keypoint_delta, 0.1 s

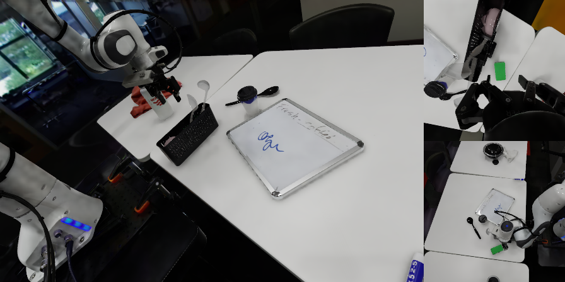R -325 340 740, 0 100 3, -92 -1 39, 79. Camera 508, -26 61 75, 92 39 0

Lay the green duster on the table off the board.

R508536526507499501495502495
